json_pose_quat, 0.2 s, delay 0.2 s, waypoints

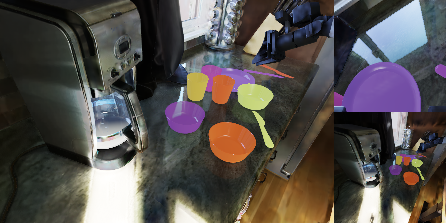R 497 -247 98, 83 -7 -55, -34 -85 -40, 26. Camera 271 548 411, 52 -60 -60, -75 -66 2
{"arm": {"position": [0.497, -0.247, 0.098], "rotation": [0.097, -0.844, 0.255, -0.462], "gripper": 0.026}}

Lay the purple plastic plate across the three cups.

{"arm": {"position": [0.484, -0.291, 0.064], "rotation": [0.144, -0.848, 0.317, -0.399], "gripper": 0.027}}
